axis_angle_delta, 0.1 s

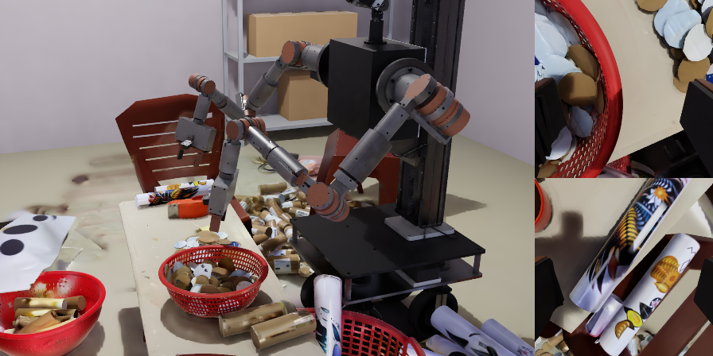R 463 -453 162, 30 -1 -95, 63 -75 20, 72. L 519 151 170, 15 -14 -98, -50 -86 4, 63. Camera 944 1739 902, -32 -88 -34, -94 34 0

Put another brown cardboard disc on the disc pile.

right position: 0.0 0.0 0.0
left position: -0.7 3.5 1.6; rotation: 0.36 -0.36 0.86 2.9; gripper: 6.2
